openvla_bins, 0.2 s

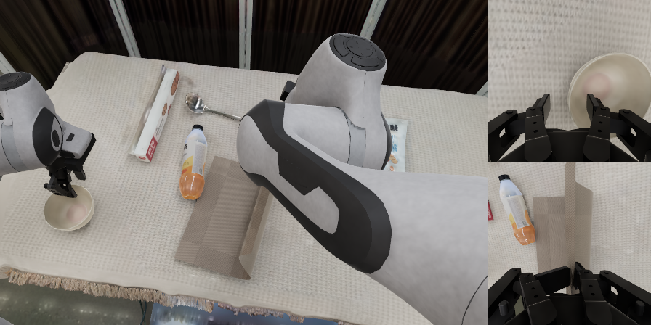R 58 7 691, -22 42 88, 93 36 6, 0. L -424 54 879, -3 61 79, -15 78 -61, 45. Camera 870, 0 -45 -89

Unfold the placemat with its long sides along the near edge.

143 138 139 130 122 131 0 128 128 128 128 128 128 135
